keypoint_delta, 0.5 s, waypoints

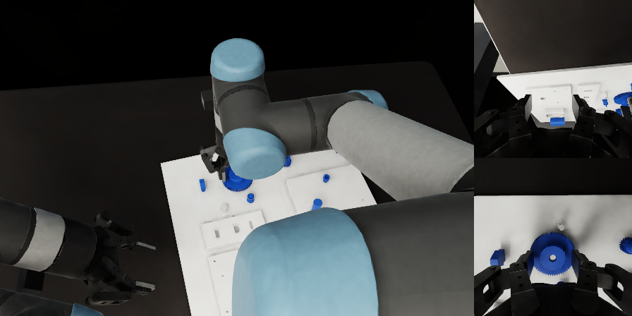R -1 717 464, 0 100 0, 97 0 26, 48. L -145 657 246, 67 74 6, -9 0 100, 51. Camera 755, 0 82 57, 100 0 0

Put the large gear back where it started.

R500500501539500508461500488 L500500500500500505501500496
